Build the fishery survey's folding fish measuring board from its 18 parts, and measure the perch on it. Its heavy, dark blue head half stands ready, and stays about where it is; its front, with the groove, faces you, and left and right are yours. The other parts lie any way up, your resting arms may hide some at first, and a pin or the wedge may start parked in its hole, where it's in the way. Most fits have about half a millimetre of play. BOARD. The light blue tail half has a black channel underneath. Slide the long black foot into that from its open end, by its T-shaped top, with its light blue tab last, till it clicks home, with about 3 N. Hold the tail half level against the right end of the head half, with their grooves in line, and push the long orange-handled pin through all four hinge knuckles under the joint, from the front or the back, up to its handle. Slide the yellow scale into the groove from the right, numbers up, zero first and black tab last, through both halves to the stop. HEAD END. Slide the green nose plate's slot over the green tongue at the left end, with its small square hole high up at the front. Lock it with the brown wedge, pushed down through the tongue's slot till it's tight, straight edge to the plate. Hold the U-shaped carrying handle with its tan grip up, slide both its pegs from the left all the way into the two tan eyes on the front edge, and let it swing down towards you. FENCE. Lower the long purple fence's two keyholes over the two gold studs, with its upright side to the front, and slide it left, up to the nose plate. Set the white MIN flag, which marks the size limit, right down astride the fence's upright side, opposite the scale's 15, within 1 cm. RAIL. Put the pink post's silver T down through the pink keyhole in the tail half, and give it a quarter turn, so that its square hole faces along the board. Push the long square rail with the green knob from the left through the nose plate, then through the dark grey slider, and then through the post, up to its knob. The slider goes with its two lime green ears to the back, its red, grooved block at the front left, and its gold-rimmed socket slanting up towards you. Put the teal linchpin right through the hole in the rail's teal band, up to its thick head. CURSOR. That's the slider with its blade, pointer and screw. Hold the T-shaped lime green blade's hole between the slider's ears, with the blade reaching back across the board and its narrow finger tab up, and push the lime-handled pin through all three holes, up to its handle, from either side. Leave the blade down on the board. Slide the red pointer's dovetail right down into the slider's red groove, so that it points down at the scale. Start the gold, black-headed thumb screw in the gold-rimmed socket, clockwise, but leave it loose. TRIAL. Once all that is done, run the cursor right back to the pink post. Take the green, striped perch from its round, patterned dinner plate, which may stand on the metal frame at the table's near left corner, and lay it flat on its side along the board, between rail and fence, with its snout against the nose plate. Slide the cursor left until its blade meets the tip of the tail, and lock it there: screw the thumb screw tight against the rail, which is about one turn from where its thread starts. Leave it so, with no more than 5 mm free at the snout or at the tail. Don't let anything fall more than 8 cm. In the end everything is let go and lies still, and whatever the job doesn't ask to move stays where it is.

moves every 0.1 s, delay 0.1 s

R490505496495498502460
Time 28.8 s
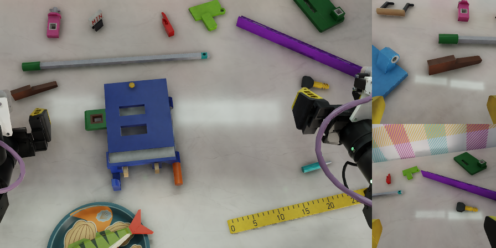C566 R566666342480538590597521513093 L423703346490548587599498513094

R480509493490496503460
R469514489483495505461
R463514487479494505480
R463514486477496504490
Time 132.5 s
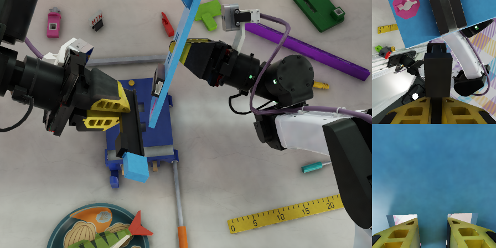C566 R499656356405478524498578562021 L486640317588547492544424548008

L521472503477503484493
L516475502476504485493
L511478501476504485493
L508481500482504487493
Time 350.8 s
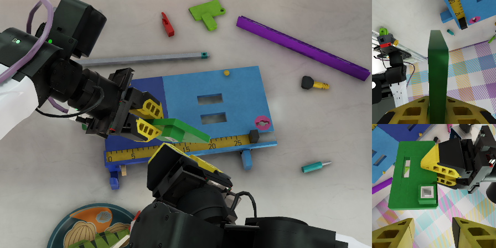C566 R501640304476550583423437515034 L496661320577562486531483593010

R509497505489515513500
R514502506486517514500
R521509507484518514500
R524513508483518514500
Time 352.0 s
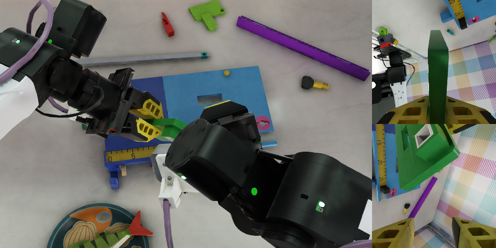C566 R518642315491567573476427564034 L496661320577562486531482593010

R532522507486517519500
R530522508487517519500
R529521509489517520500
R526520509490517521500
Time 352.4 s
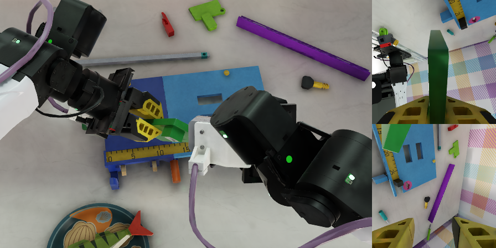C566 R530648320496575566499434575034 L496661320577562486531482593010

R524519510491517522500 L499496504506503504491
R522518511492517523500 L497492508513505508491
R520517511493517523500 L493493511518508512491
R519517511493516523500 L489504511519509517491
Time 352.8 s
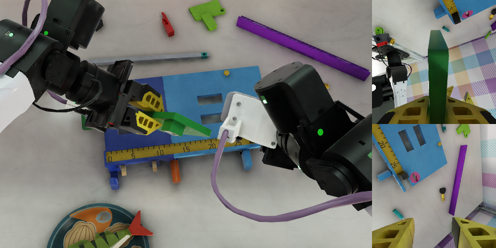C566 R541654325498580560525443578034 L496655322577563490533474591010

R517516510494516524500 L484516510517511521491
R516516510495517524500 L482524512515512524491
R513516509495517523500 L477531516514513525491
R512514509495517523500 L474535519513514526491
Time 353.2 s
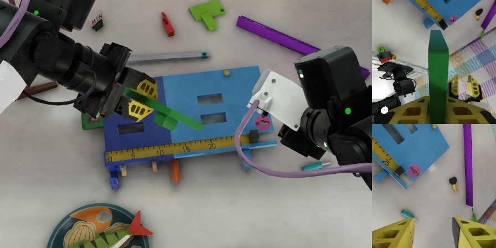C566 R550660329497584554550454574034 L493649325569573498544461581010

R510514510496517523500 L470537519512515527491
R510517510495518523500 L467538521512516527491
R507520509494518522500 L463541521511517527491
R506520508494518522500 L458544523510518528491
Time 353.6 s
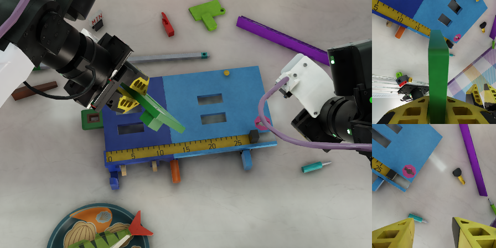C566 R557663332494585552571467563034 L487652329555584502562458567010

R503519507494518522500 L454547524508518528491
R502518506495518522500 L453549525507519528491
R498514504496513518500 L462543519504515523491
R496513503496512517500 L463543518503515522491
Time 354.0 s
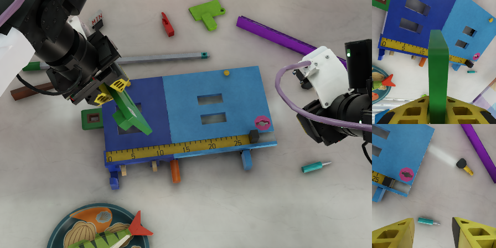C566 R560667334490587548586483548034 L477660335539592504578465552010

R496512502496512517500 L461545518503515521491
R497512502496512516500 L461547517501514521491
R497511501497509512500 L458555518500514522491
R496509501499505509500 L459559518499515522491
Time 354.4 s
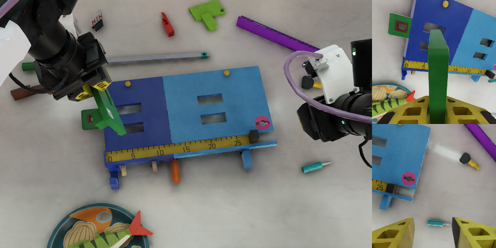C566 R561669334487587547592494538034 L469665338528596505587472541010

R496508500499502507500 L458562519499516522491
R496507500499500506500 L467551517500512518491
R496506500500499506500 L468552516500511517491
R496506500500499506500 L468555514500512516491
